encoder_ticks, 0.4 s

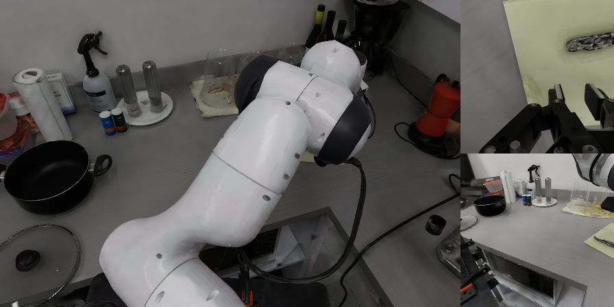R joints -40 51 11 -83 -6 151 -18, 689 -389 106, 29 -6 -95, 19 98 -1, 30. Camera -176 -84 874, 69 2 -73, 3 -100 0
1594,2625,2178,1100,1976,3763,1849,30

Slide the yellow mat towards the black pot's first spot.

1582,2654,2191,1151,1979,3739,1817,30
